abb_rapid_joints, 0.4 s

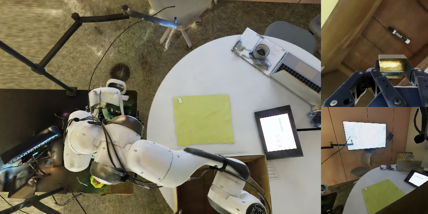R joints 3 27 -23 -89 14 115 111, 659 -186 318, 1 1 -100, 70 -72 0, 43. Camera 353 -4 1370, -1 18 -98, 100 6 0
MoveAbsJ [2.5,27.0,-23.1,-89.4,13.7,114.6,110.8], vmax, fine, tool0;
g_MoveTo 43.4;

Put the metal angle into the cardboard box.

MoveAbsJ [-4.3,43.9,-22.2,-79.3,19.2,119.7,108.0], vmax, fine, tool0;
g_MoveTo 4.0;
